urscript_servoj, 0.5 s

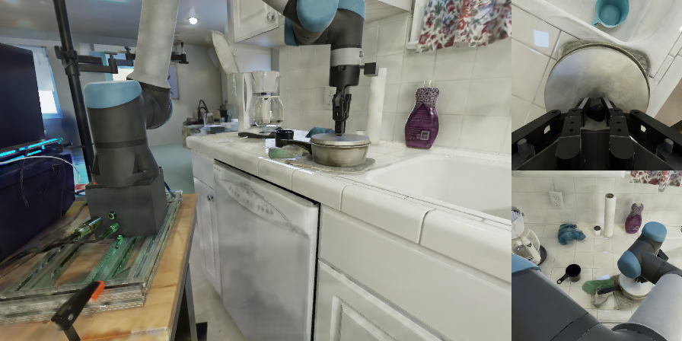R joints -193 -73 107 -124 -90 25, 565 8 103, 0 0 -100, -61 -79 0, 19. Camera 232 -642 184, 14 95 -28, 99 -15 -2
servoj([-3.3664, -1.2700, 1.8659, -2.1627, -1.5719, 0.4362])
rq_move(199)

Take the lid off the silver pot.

servoj([-3.3616, -1.2959, 1.8281, -2.0987, -1.5724, 0.4410])
rq_move(255)
